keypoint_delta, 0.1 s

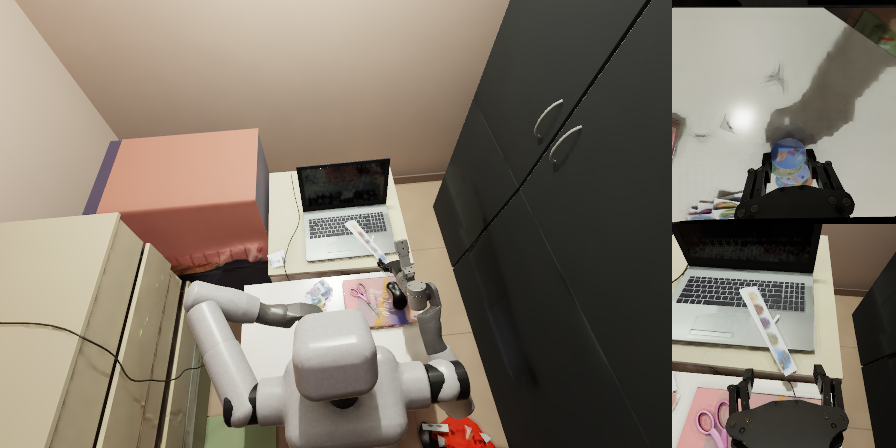R 181 1143 583, -19 57 80, 97 -1 24, 72. L -111 1293 321, 0 100 0, -79 0 -61, 44. Camera 1322, -2 84 54, 100 2 0

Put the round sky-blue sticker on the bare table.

L482489503506501505497500500
